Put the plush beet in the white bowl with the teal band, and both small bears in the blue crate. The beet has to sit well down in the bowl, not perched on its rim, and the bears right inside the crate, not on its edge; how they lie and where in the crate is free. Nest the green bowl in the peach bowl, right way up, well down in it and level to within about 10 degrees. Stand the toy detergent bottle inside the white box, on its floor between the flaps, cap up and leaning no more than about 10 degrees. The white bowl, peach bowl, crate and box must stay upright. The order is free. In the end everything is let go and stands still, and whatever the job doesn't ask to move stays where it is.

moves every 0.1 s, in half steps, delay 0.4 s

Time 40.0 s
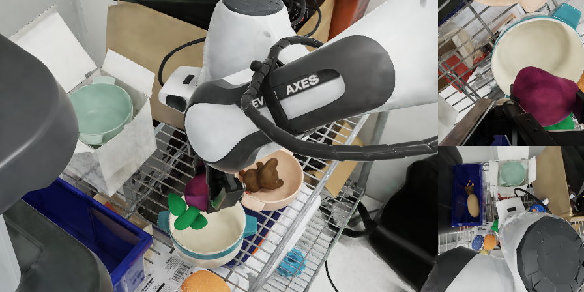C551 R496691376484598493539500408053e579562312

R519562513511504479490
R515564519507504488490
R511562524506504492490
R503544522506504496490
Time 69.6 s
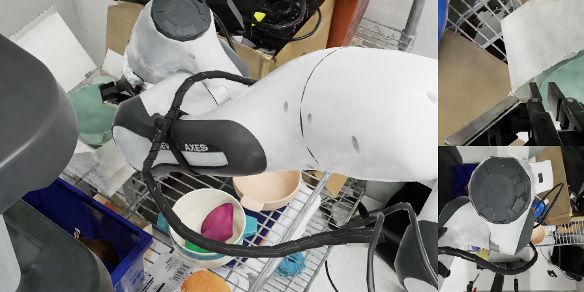C551 R464683420471586542409488461015e558593310

R479542517
R481546515
R483538515
R485528513
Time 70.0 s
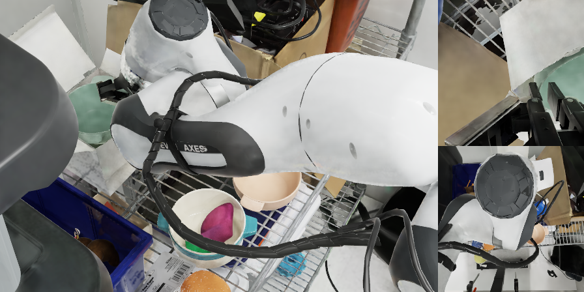C551 R463684422470585543409488461015e558598311

R486520511
R488514511
R488512509
R488512509
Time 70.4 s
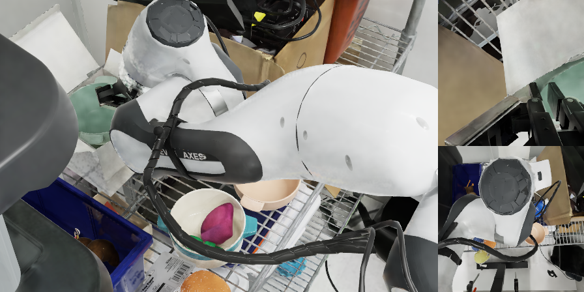C551 R462688423470585543409488460015e558602313

R488508509
R488502507
R488494507
R490490502
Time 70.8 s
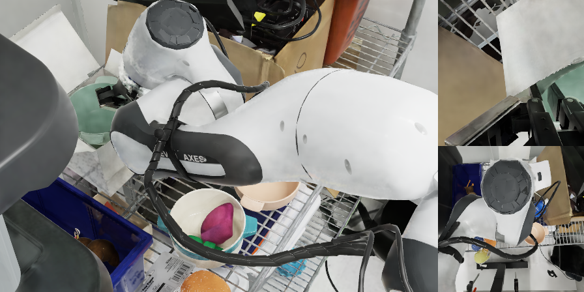C551 R462689424470585543409488460015e559604313

R494490502
R496490500
R500492500
R502494500
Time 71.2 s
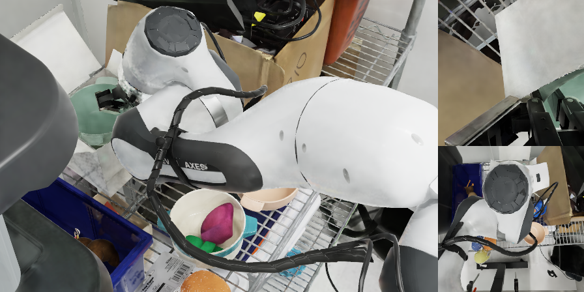C551 R461691424470585544409488460015e559608314

R502496498
hold
hold
hold
